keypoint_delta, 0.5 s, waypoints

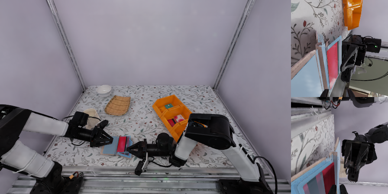R -88 601 315, -100 8 6, -8 -100 0, 3. L -186 577 353, 95 29 -8, 29 -96 -2, 21. Camera 666, -1 64 77, 100 1 0

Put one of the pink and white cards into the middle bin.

R500500500499495500500504500 L516514499501504506495512505
